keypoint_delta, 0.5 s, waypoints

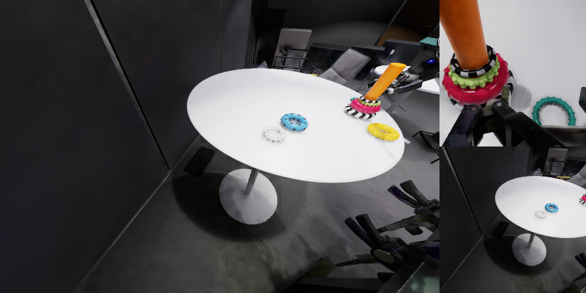R 670 253 589, -81 57 15, 19 1 98, 78. Camera 328, 1 73 69, 100 -1 0

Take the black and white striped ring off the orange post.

R485440462529503445469500438
